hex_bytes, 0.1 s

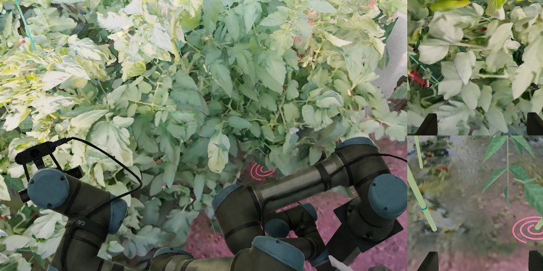R 182 1918 783, -25 64 72, 94 0 33, 88. L -371 1142 499, -26 86 44, 88 3 47, 88. Camera 2193, 0 88 48, 100 0 0

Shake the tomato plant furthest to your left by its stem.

8577FD7E07FF7E67FE6078208058497FD82B80251D
